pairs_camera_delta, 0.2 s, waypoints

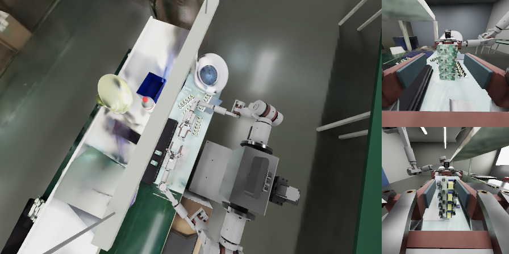R -67 64 1263, -36 91 -23, -93 -35 8, 41. L -101 131 1249, 33 -89 30, 94 33 -7, 69. Camera 1418, 0 -24 -97

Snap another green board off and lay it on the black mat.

R: position x=-1 y=-1 z=-2 rotation rx=-0.2 ry=-0.3 rz=+0.2 grip=-41 | L: position x=+15 y=-28 z=+1 rotation rx=+2.2 ry=+1.8 rz=+0.7 grip=+1
